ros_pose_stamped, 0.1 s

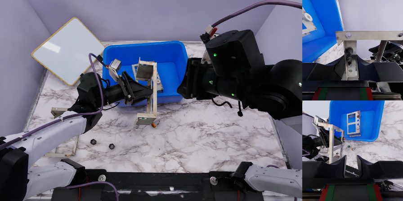R 234 -73 307, 62 38 -68, 24 -93 -30, 38. L 276 43 209, 45 -89 -10, -14 -18 97, 37. Camera -24 32 715, 47 0 -89, 1 -100 1
right_pose: {position: {x: 0.2343, y: -0.0731, z: 0.3073}, orientation: {x: -0.915, y: -0.059, z: -0.353, w: 0.184}}
right_gripper: {position: 0.0379}
left_pose: {position: {x: 0.2756, y: 0.0433, z: 0.2092}, orientation: {x: 0.736, y: 0.095, z: 0.225, w: 0.632}}
left_gripper: {position: 0.0365}

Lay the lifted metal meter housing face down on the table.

right_pose: {position: {x: 0.2379, y: -0.0607, z: 0.2856}, orientation: {x: -0.862, y: -0.212, z: -0.344, w: 0.306}}
left_gripper: {position: 0.0000}
